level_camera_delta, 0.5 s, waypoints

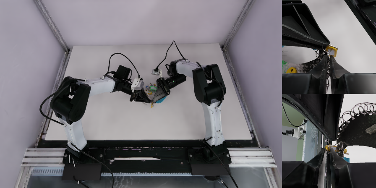R 51 742 389, -89 19 -41, -3 88 47, 3. L 14 742 382, 91 22 -34, -34 -3 -94, 2. Camera 853, -3 87 49, 100 3 0

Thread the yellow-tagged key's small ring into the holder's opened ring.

R499478502495508499497 L498486502501496494498
